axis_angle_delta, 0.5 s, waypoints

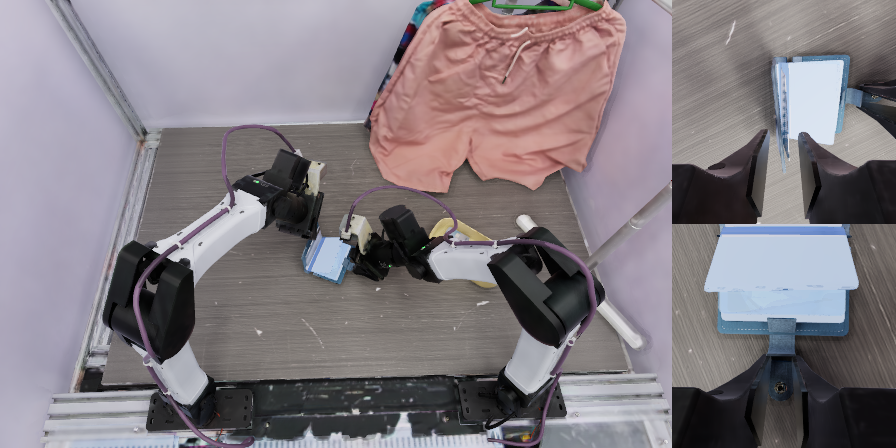R 296 -20 19, 26 71 -65, 93 -37 -4, 20. L 346 89 103, 36 -32 -88, -39 -90 17, 24. Camera -94 29 904, 49 0 -87, -3 -100 -1

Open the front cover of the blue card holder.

right position: 0.5 -0.1 0.0; rotation: -0.15 -0.82 -0.56 1.8; gripper: 0.0
left position: 0.0 0.1 -2.3; rotation: 0.76 -0.65 0.01 1.5; gripper: 2.5
